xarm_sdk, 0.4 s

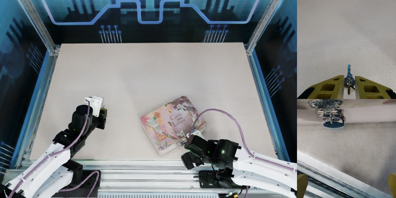R 99 -198 54, 32 13 -94, 47 -88 4, 92. L 267 209 132, 81 -21 -55, -26 -97 -1, 12. Camera -165 -5 967, 50 1 -86, 1 -100 -1
right.set_servo_cartesian([98.8, -197.8, 53.8, 177.5, -20.2, 29.1])
right.set_gripper_position(844)
left.set_servo_cartesian([266.8, 209.1, 132.2, -178.9, -56.8, -16.0])
left.set_gripper_position(114)

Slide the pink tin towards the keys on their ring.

right.set_servo_cartesian([114.0, -176.0, 60.9, 180.2, -27.4, 30.9])
right.set_gripper_position(850)
left.set_servo_cartesian([266.9, 208.3, 133.6, -178.9, -56.9, -16.2])
left.set_gripper_position(0)
